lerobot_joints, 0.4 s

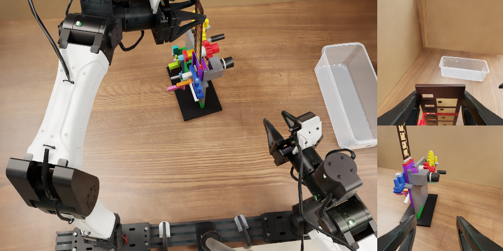R joints 19 8 18 -18 -1 0, 217 -169 240, 93 34 -14, 35 -94 -1, 45. L joints -14 99 104 -33 60 25, 391 4 413, 23 -95 -22, -97 -23 -1, 43. Camera -41 47 891, 37 -2 -93, -8 -100 -1
{"right_j1.pos": 19.5, "right_j2.pos": 8.0, "right_j3.pos": 17.9, "right_j4.pos": -17.8, "right_j5.pos": -0.7, "right_j6.pos": -0.4, "right_grip.pos": 47, "left_j1.pos": -14.1, "left_j2.pos": 98.5, "left_j3.pos": 104.5, "left_j4.pos": -33.0, "left_j5.pos": 59.6, "left_j6.pos": 24.9, "left_grip.pos": 46}

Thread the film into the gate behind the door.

{"right_j1.pos": 19.5, "right_j2.pos": 8.0, "right_j3.pos": 17.9, "right_j4.pos": -17.8, "right_j5.pos": -0.7, "right_j6.pos": -0.4, "right_grip.pos": 48, "left_j1.pos": -14.1, "left_j2.pos": 98.3, "left_j3.pos": 103.6, "left_j4.pos": -32.3, "left_j5.pos": 59.7, "left_j6.pos": 24.9, "left_grip.pos": 40}
